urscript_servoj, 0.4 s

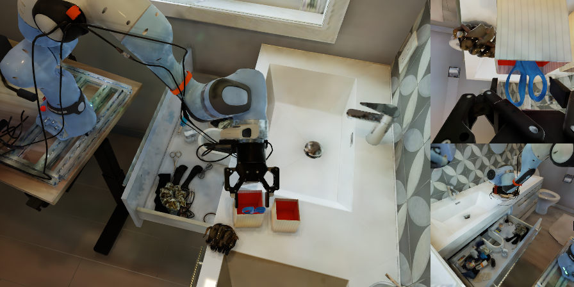R joints -4 29 4 -99 -77 126 116, 735 -163 106, 33 -76 -56, 91 41 -3, 76. Camera 790 -544 930, -22 52 -82, 92 39 0
servoj([-0.0639, 0.5124, 0.0648, -1.7277, -1.3368, 2.1937, 2.0219])
rq_move(36)

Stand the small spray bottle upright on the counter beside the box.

servoj([-0.0668, 0.4978, 0.0650, -1.7451, -1.3359, 2.1990, 2.0218])
rq_move(34)
